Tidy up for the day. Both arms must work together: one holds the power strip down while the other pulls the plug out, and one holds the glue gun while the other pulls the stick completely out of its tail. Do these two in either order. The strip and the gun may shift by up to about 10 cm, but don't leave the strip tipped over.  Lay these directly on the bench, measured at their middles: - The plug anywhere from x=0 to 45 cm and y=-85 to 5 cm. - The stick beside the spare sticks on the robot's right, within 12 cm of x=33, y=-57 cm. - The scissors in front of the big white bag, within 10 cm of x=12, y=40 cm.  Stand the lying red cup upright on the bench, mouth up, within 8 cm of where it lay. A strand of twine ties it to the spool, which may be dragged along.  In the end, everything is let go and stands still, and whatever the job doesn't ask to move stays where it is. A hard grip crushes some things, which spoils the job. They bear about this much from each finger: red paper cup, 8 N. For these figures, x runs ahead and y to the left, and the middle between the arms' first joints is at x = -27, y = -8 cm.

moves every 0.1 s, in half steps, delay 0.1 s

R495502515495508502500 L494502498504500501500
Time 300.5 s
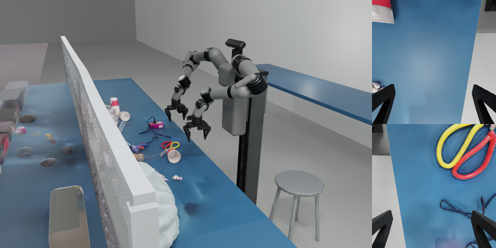C520 R484681740504600500406503465089e512593811 L512680659501600503595498532089e578593622

R489504532492518506500 L487504500508500503500
R483508555489528507500 L482508496513500505500
R482510562485532507500 L478510490515500505500e506488502
R480510569485536507500e550450520 L473512486517500506500e504488501
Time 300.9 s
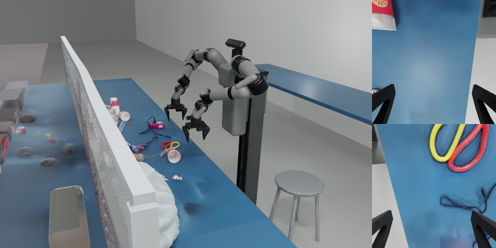C520 R481682746499600491403497478089e517590815 L510682660500599511595497531089e579593621

R482510570487538508500e547450512 L467508484518500509500
R470504572487538512500 L464508489519502511500
R465500568485536514500 L471514486519500507500
R473506575486536510500 L472516488521500505500
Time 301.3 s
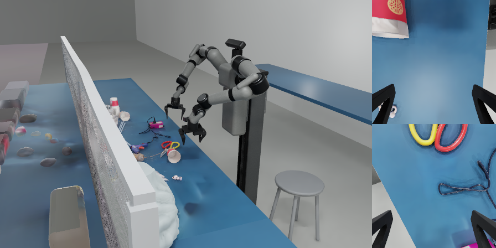C520 R478684757490597480400491503089e526582818 L504684657496597524596497528089e580593621

R477510577487536508500 L470512489521500507500
R476508574485536507500 L472514490521500507500
R480512576485538507500 L470514494521500505500
R480512574487538508500 L471514492521500505500
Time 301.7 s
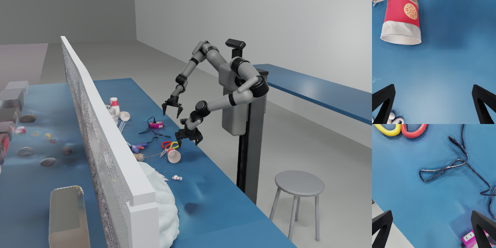C520 R471684770477593471405486529089e532577819 L498687654491592537596498528089e579597620

R483512572487536508500 L471512498521502505500
R481510572484536509500 L472514496521502505500
R482510574485536507500 L470514496523502506500
R482510574487536508500 L471514498523502506500
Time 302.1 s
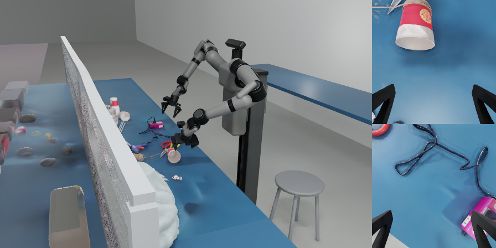C520 R467686783464587467417486553089e535576819 L492689651488586550596498526089e577602620

R480510574487536508500 L474516501523502506500
R481512572485536507500 L475518504523502506500
R481512572485536507500 L475520504521500505500
R483518566485536507500 L478522509521500505500
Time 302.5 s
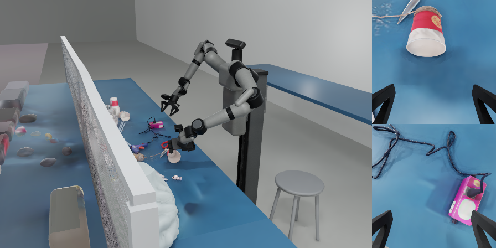C520 R462687796451580467433490574089e534577820 L487693650485577563597499525089e574610620

R484522558487532508500 L480520514521502505500
R492520535492520504500 L487514512516502503500
R495522521493516502494 L490508511511500504500
R488522521492518504494 L488504509509500503500
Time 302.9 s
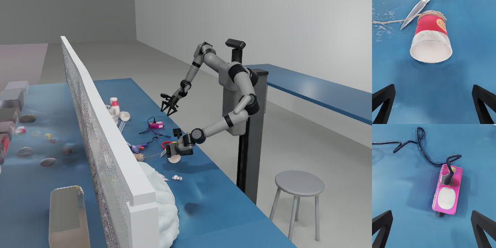C520 R459690805441575470449494586088e532580820 L485697651484569571597499524089e571618621

R491524525495518502500 L489504507508500503500
R493520519495514502500 L491504507508500503500
R495514515497510503500 L493502508506500502500
R495512513497508501500 L492502504506500502500
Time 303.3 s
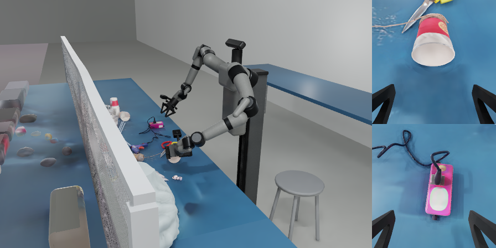C520 R457694808436572473458497591083e530584820 L484698652483565574597499523089e570621622

R496510511497506501500 L492500506
R496510511497506501500 L492500504
R497510509497506501500 L494500506504500501500
R497510508497506501500 L494500504
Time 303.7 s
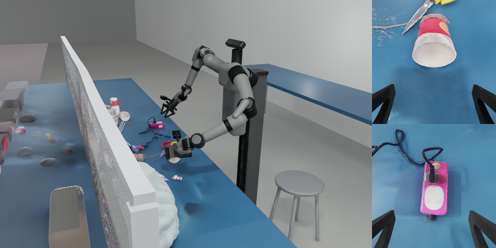C520 R457696810435571474462499592083e529585820 L484699652483564575597499523089e570622623

R497510509497506501500 L494500504504500501500
R497506509 L494498504
R500504506 L493496502
R499502504 L495496502
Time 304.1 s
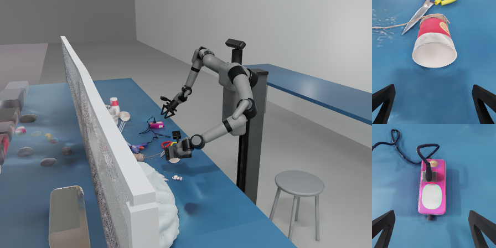C520 R457697811433570475465500594083e528587820 L483700652483563576597499523089e569623623

R499500504 L495496502
R501500504 L497498503
R501500504
R499500504
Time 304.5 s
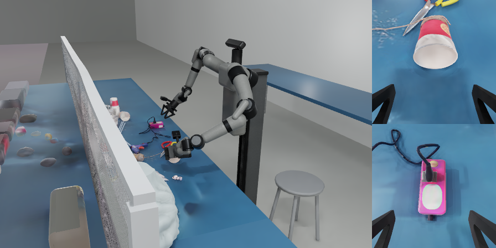C520 R457697811433570475465500594083e528587820 L483699652483563576597499523089e569624623

R501500504
hold
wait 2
L495512520
L494524540502498501500
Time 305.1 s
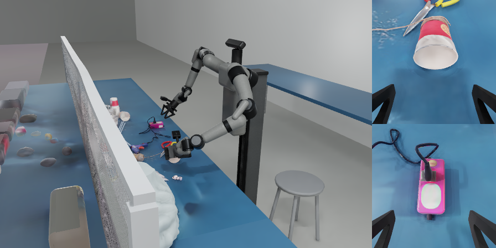C520 R457698811433570475465500594083e528587820 L483699653483562576597499523089e569624623

L491534561
L494544564
L496528547
L494522534
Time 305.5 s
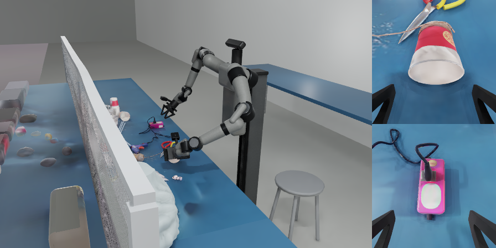C520 R457698811433570475465500594083e528587820 L481705662482561577597499523089e567629625

L491526531
L492530535498498499495
L494532540498500499495
L501524522499500497495
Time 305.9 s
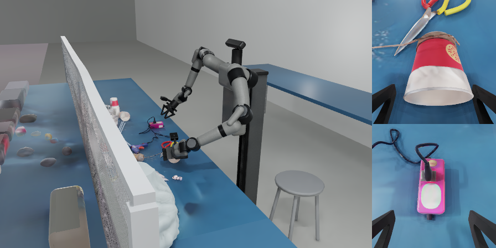C520 R457698811433570475465500594083e528587820 L479709669482561577597500523086e565632627

L500510506498498499495
L501504498498498499495
L501504498498500499495
L503504499498500499495
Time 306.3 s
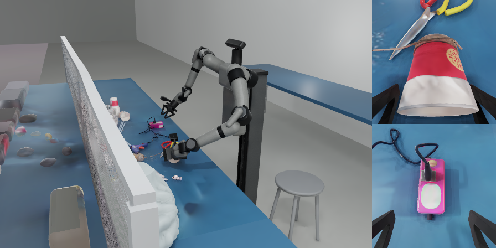C520 R457698811433570475465500594083e528587820 L478710671481561577597500523078e565634629

L503504499498500499495
L503502499498500499495
L501502498500500500495
L501502498500500500495
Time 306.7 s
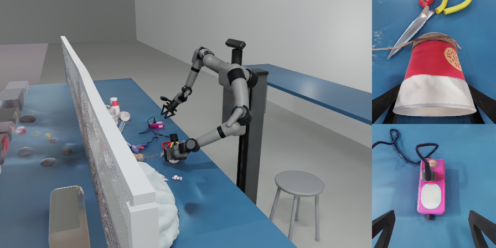C520 R457698811433570475465500594083e528587820 L479711672482561577597500523071e565634629

L498500499500500500495
hold
hold
L500492500491500497509
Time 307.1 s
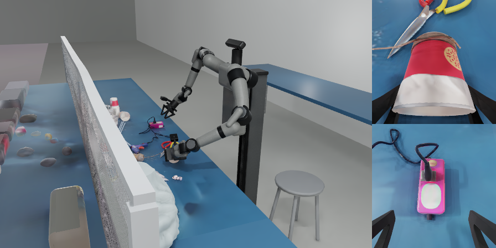C520 R457698811433570475465500594083e528587820 L479711671482561577597500523069e565633628

L500486500480500495500
L498476499470500494500
L496466501466500494500
L491464501464500494500
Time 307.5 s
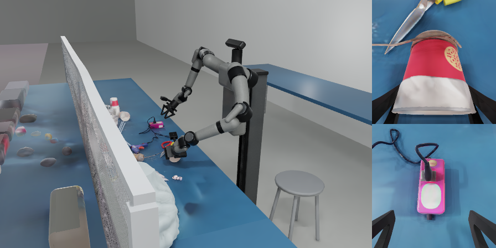C520 R457698811433570475465500594083e528587820 L480710671485571569597498524069e564629627

L489468500464500494500
L492474504464502494500
L493474508464502494500
L490474511464502494500
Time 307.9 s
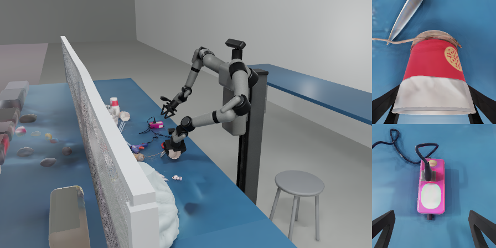C520 R457698811433570475465500594083e528587820 L480706669491589544597498525069e560619626

L489476513464502494500
L491478514464502494500
L494480517467504492500
L495480515467504492500
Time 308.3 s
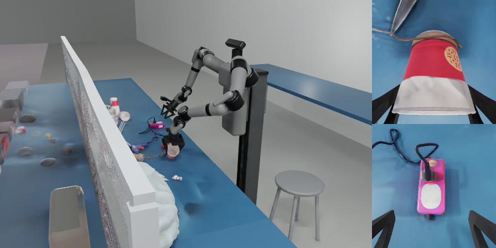C520 R457698811433570475465500594083e528587820 L478703669495598518597500526069e552615629

L493482513465502492500
L493486513465502490500
L494488511465502490500
L494490511465502492500
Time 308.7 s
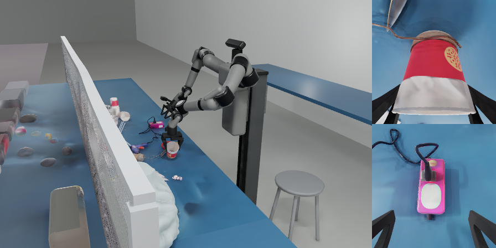C520 R457698811433570475465500594083e528587820 L478701671501600495597500525069e543612635

L493490513465502492500
L493492513465502490500
L492494512465502492500
L493496513468502493500
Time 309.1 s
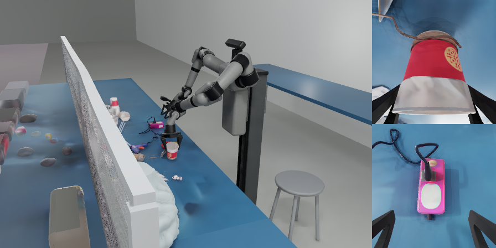C520 R457698811433570475465500594083e528587820 L478700671509595469597499525069e531608647

L497500516473502493500
L495502513484500497500
L496504511
L502508505499500497500
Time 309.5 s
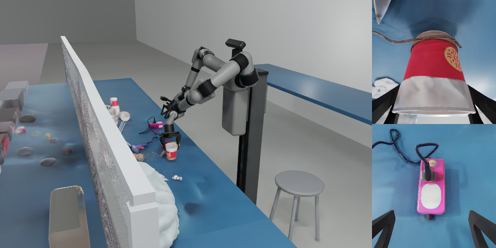C520 R457698811433570475465500594083e528587820 L476701672511587452597500523069e524608660

L503512499497498497500
L506510502
L507506509
L506502506
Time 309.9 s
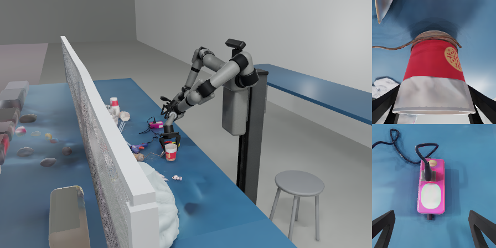C520 R457698811433570475465500594083e528587820 L476702671512586450597501524069e523609661

L505502504
L505502504
L505502504
L505502504
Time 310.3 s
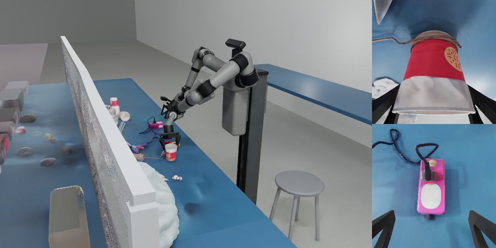C520 R457698811433570475465500594083e528587820 L476702671512586450597500524069e523609661

L503500503
hold
hold
hold
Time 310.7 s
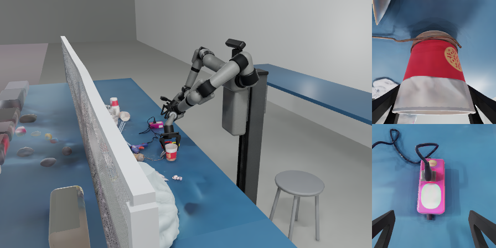C520 R457698811433570475465500594083e528587820 L477702672513586450597500524069e523609661

hold
hold
hold
hold
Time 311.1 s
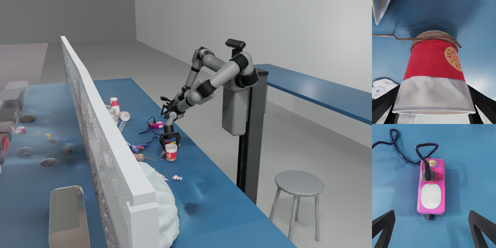C520 R457698811433570475465500594083e528587820 L477702672513586450597500524069e523609661

hold
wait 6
R491524495500502500500 L500500500500500500514
R482546491500506500500 L500502500500500500508
R476560485 L500500500500500500515
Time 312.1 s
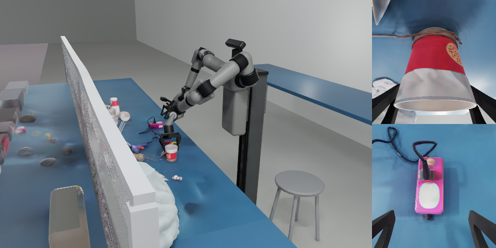C520 R456700812433571476466500594083e527589820 L477702672513586450597500524076e523608661

R476558483 L500500500500500500511
R478550490 L499474504500500500507
R481542493 L499448510
R489524496500502500460 L491432525510498508500
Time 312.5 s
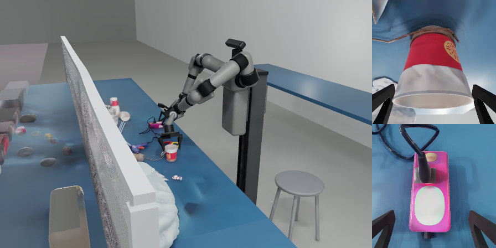C520 R451711809433571477467500594083e522599819 L477699672513586450597499524088e523607661

R496510499500502500460 L487434536521494514500
R497502501500502500460 L491462518516494510500
R499490502502498501460 L493480514518494510500
R503478497502492501460 L493484532529494514500
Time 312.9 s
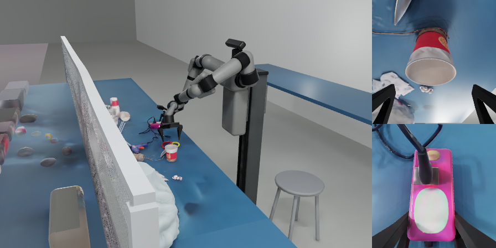C520 R451713808433571476467501595043e521602819 L476689679510591461596501526088e525602657

R507482486500482500460 L494486540534492516500
R507486479502474501460 L496490537533490516500
R513494475500470500490 L500498536533490514500
R513494475500470500490 L497498539533490514500
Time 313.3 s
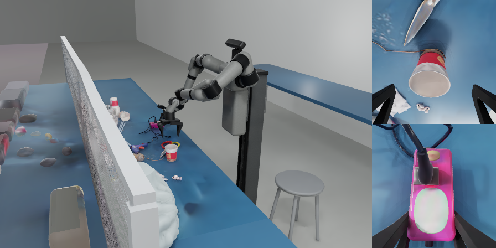C520 R452711805437571469456501590043e522600819 L474686688501599483595505532088e530607648

R512494479501470503490 L497502537533490514495e530552468
R514494479501470503490 L499504540533490514495e533556473
R512494479499472502490 L497502539533492516495
R511494481499472502490 L495504545534492516500
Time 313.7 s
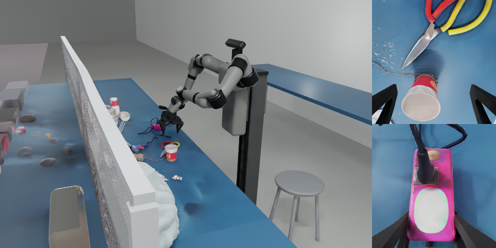C520 R456711800444571456439501579043e522600819 L474685697491599507592506539083e536619642

R508500488501480503490 L497506544535492515495
R508506490500486500490 L497508544533492514495
R503508492500492500490 L497506545533492514495
R500506494 L496504547534492516495
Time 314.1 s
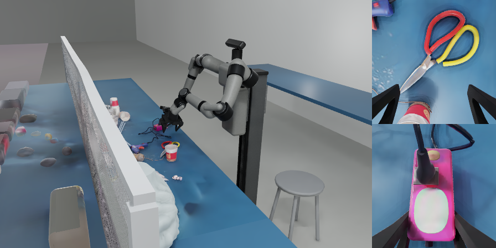C520 R458712799450571451431500572043e522600819 L473685707480593529589505545077e544634641

R496504492 L497504552534490516495
R493504495 L498506554533490514495
R492502497 L494504564535490515495e539564533
R495500496 L491496573534490516495
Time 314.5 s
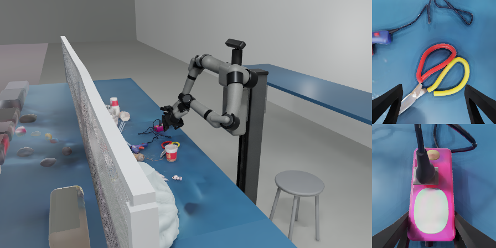C520 R458713799450571451430500571043e521601819 L472687717468581548586503552070e553649645

R495498496 L491494573529492514495
R495498496 L489494574525492513495
R495500496 L487494567519492511495
R495498496 L491498567514492509495
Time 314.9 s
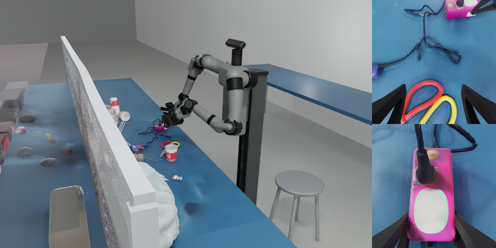C520 R458713799450571450430500571043e521601819 L470685733458566562583500556062e558659654

R495498496 L492500571511492506495
R495500496 L489496573509494505495
R495500496 L489494543504496506495
R495498496 L492494542502496505495
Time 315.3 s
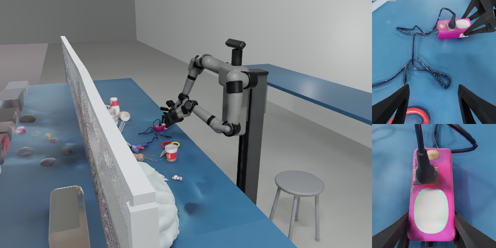C520 R458713798450571450429500571043e521602819 L469684747454560565581499558055e557664665

R495498496 L489496555502494505495
R495500496 L493498574506494502500
R497500497 L491494543505496504500
R495498496 L486498540502496505500
